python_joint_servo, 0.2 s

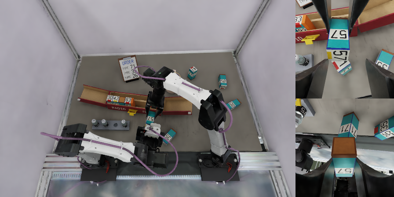R joints 47 117 108 -80 -19 58, 201 28 153, -25 25 -94, -21 -96 -20, 35. L joints -97 85 52 -45 -73 -70, 122 31 151, 94 -18 -29, -22 -97 -12, 69. Camera -157 10 965, 49 4 -87, 0 -100 -5
right.servo_j([0.821, 2.046, 1.889, -1.391, -0.333, 1.004])
right.gripper.move(0.035)
left.servo_j([-1.686, 1.481, 0.916, -0.793, -1.282, -1.227])
left.gripper.move(0.069)

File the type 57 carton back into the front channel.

right.servo_j([0.811, 2.042, 1.871, -1.373, -0.264, 1.002])
right.gripper.move(0.024)
left.servo_j([-1.703, 1.476, 0.954, -0.886, -1.344, -1.251])
left.gripper.move(0.070)
